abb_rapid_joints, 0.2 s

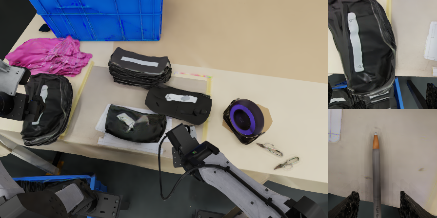R joints 44 80 39 -33 9 27, 209 -68 26, 30 6 -95, 26 -97 2, 43. L joints 47 74 83 -74 15 45, 220 403 248, 45 11 -88, 0 -99 -12, 93. Camera 23 -20 752, 43 7 -90, 16 -99 0
T_ROB_R: MoveAbsJ [43.7,80.4,39.1,-33.3,9.1,27.1], vmax, fine, tool0;
T_ROB_R: g_MoveTo 42.9;
T_ROB_L: MoveAbsJ [47.1,74.0,82.5,-74.4,15.3,45.2], vmax, fine, tool0;
T_ROB_L: g_MoveTo 92.7;

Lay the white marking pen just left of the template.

T_ROB_R: MoveAbsJ [43.0,82.7,37.3,-27.5,8.2,25.0], vmax, fine, tool0;
T_ROB_R: g_MoveTo 42.4;
T_ROB_L: g_MoveTo 94.0;
